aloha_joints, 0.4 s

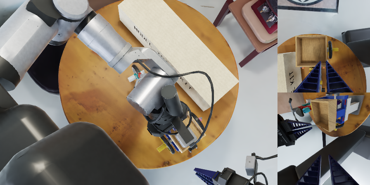R joints -61 -66 97 -70 18 -66 63, 250 -192 276, -23 78 -58, -14 -61 -78, 21. L joints -66 34 -81 -98 66 52 105, 279 -58 237, -5 -43 -90, -99 11 0, 14. Camera 166 -33 1312, 11 12 -99, 74 -67 0
[-1.159, 0.597, -1.409, -1.711, 1.158, 0.910, 1.832, 0.13, -1.058, -1.152, 1.698, -1.226, 0.308, -1.152, 1.105, 0.20]

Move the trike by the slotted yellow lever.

[-1.247, 0.527, -1.449, -1.579, 1.187, 1.049, 1.841, 0.41, -1.058, -1.152, 1.698, -1.226, 0.308, -1.152, 1.105, 0.21]
